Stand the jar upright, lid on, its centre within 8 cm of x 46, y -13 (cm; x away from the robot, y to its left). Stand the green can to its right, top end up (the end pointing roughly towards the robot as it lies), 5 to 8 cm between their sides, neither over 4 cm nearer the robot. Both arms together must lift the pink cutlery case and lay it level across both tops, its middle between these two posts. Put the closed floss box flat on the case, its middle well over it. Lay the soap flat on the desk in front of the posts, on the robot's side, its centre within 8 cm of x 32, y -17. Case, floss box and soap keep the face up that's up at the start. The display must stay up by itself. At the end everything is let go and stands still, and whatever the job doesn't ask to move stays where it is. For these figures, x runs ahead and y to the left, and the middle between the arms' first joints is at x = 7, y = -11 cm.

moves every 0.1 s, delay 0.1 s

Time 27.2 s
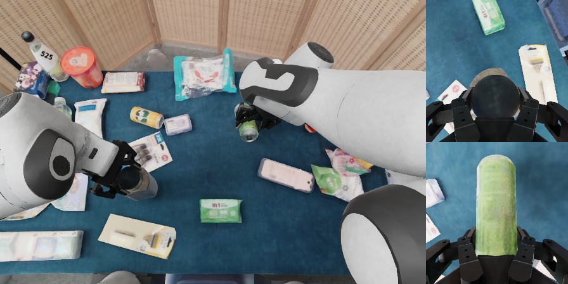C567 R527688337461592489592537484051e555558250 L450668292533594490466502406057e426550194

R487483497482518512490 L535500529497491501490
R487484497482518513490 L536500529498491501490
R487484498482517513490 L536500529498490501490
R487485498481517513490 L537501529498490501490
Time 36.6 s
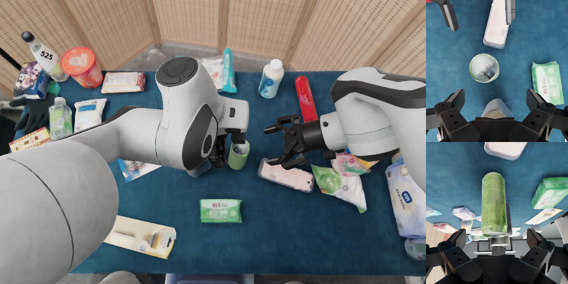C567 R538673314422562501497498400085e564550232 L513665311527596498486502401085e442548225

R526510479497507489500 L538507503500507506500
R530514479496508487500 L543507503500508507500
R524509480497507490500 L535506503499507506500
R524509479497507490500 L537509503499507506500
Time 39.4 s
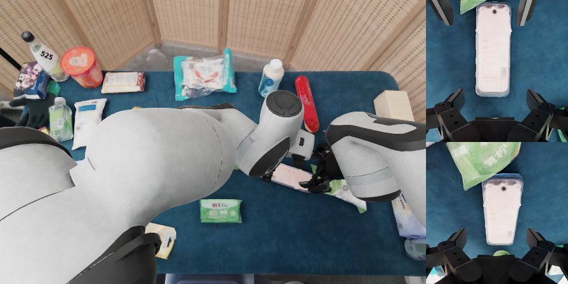C567 R569693304458589515468501405085e564549226 L545692309512599495468499405085e464561252

R501497491 L501504504
R501496494 L501503502
R500496496
R500497499
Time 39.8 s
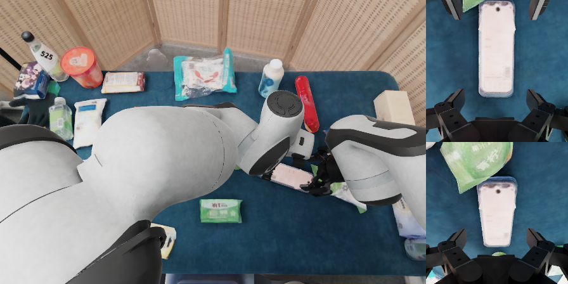C567 R569693302459590514468500405085e564548225 L545694310512599496467500406085e465562253

hold
hold
hold
hold
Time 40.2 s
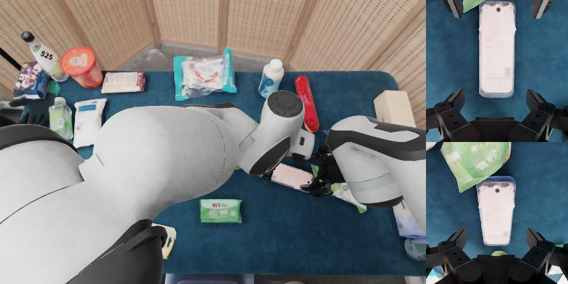C567 R569692301459590514467500406085e563548223 L545694310512599496467500406085e465562254

hold
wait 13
R499509502 L498508500
R499518501 L498517500
R498528501 L498527500
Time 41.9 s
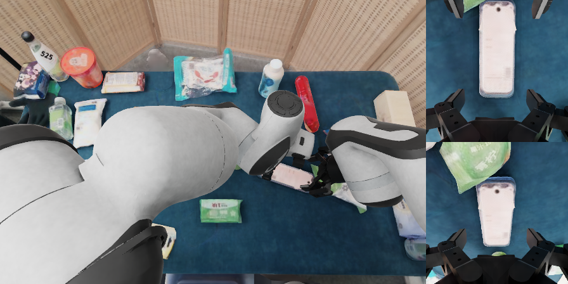C567 R569693301458590514467499405085e564549226 L545694310512599496467500405085e465563254

R499533502 L499534500
R500533503 L501536500
R501528504 L502532500
R501523504 L503527500
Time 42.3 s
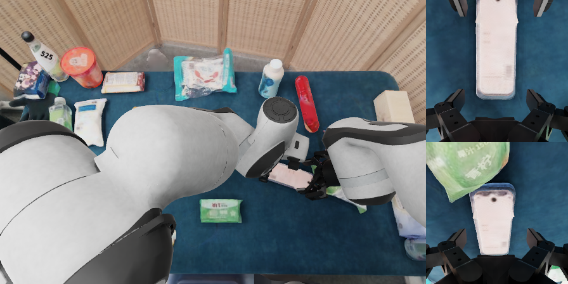C567 R569702300457589513468498405085e565551233 L544702310512599496467500405085e467565257

R501519505 L504522501
R500515505502501498500 L504518502
R500514504502501498500 L504517502
R499510504502501498500 L504513502
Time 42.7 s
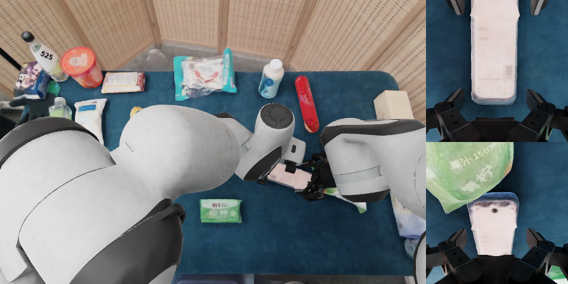C567 R569706301457589513467498406085e566553239 L544706310512599496467500405085e468567259

R499510503 L505514502
R499510503 L505514502
R500511503 L505516503
R500509503 L505514503
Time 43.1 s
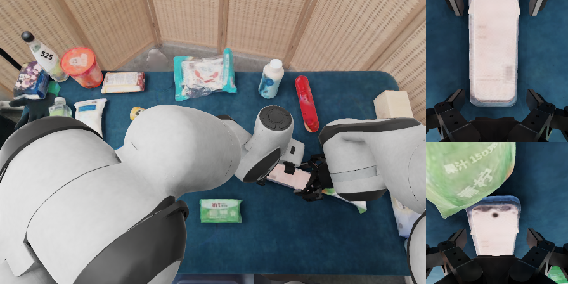C567 R569708301457589513467498406085e566554242 L544708309512599496467500405085e469568259

R500506503 L505512503
R500504503 L505509503
R500502503 L506507503
R500502502 L505506503
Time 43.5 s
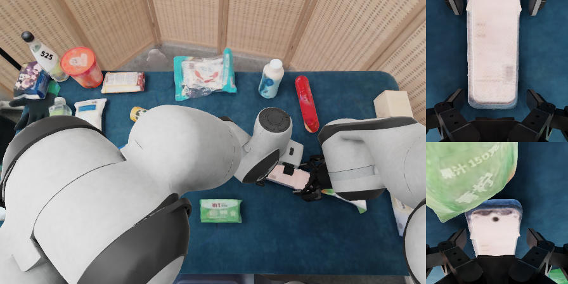C567 R569710301457589513467498406085e566555243 L544710310512599496467500406085e470569260

R500502502 L504505502
R499502501 L502503502
hold
hold
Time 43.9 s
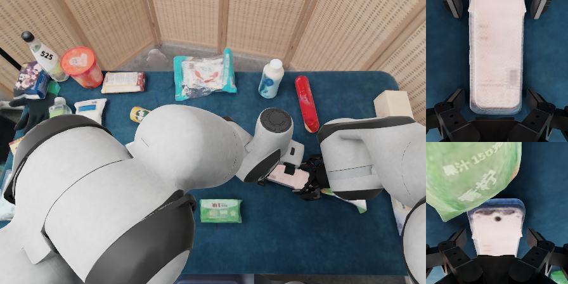C567 R569710302458590515467500406085e566555244 L545711310512599496467500406085e471571261

hold
L499498499
L499498499
L499498499
L499498499
L499498499
L499498499
L499498499
L499498499
L499498499
L499498499
L499498499
L499499499
L499499498
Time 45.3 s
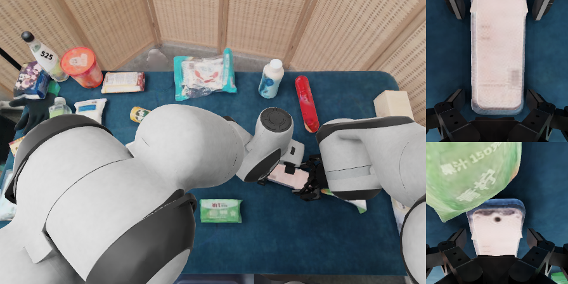C567 R569710302459590515467500406085e566555244 L545711311512599496467500405085e471571261

L498500498
L498500498
R500499500500500500460 L498500498500501501460
R500499500500500500460 L498500498500501501460
R500499500500500500460 L499500498500501501460
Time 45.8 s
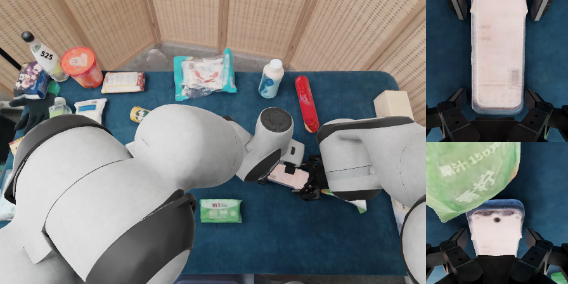C567 R569710302459590515467500406073e566555244 L545711311512599496467500406072e471571261

R500499500500500500460 L499500499500500501460
R499500498499500500460 L499501500500500500460
R498501498499500500460 L499502501500500500460
R499501499499500500460 L499501501500500500460
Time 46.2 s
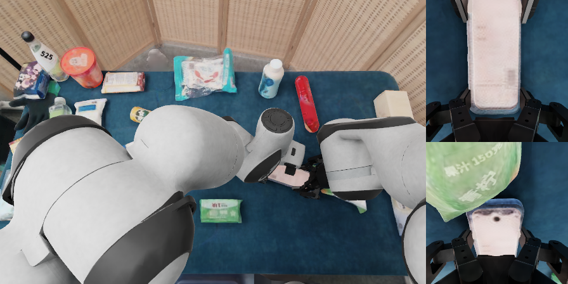C567 R569710302459590515466500406062e566554243 L545711310512599496466500406061e471570261

R499501499499500500460 L499501501500500500460
R499501499 L499501501
L499501501
L499501501
L499501501
R499491499 L499492501
R499482499 L499482501
R499463499 L499463502
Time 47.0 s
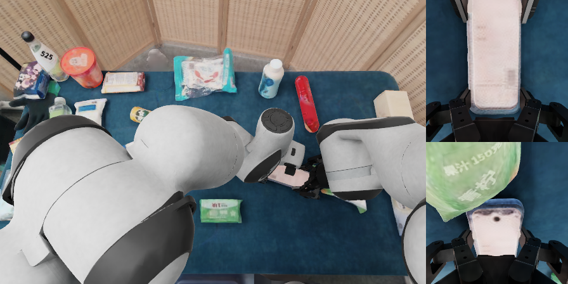C567 R569709302459590514467499406062e566554241 L545710310511599496467500406061e470569260

R499446499 L500446502
R499432498 L500432501
R499424496503501502490 L500425499
R499422494503501502490 L500424497
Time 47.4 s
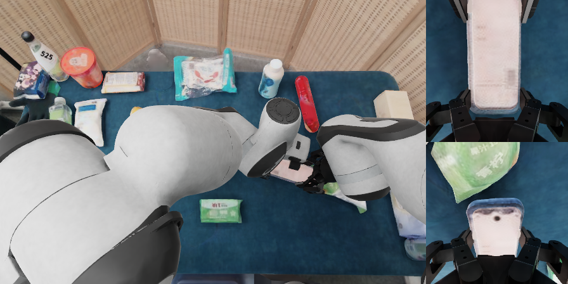C567 R569696304460591512468499405062e564550229 L545696311510599497467500406061e466564254

R499423492502501502490 L500425495
R495426493 L495428495499500498490
R490428494501499502490 L491430495498499498490
R478437498501497502490 L477438497498496499490
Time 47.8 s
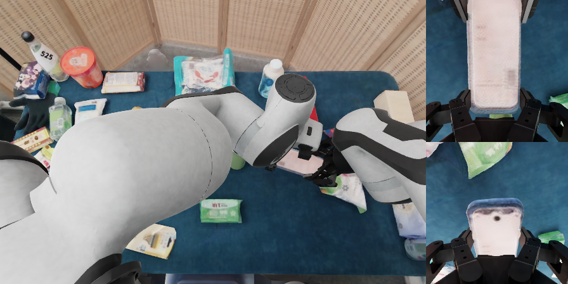C567 R568675304459590513468499405062e560547209 L543676311510599497468501405061e459556245

R467444503501494502490 L466445499498494499490
R459460506501492502490 L457461501499492499490
R454473508501490502490 L452475501499490498490
R457484508500490501490 L456486501499490498490
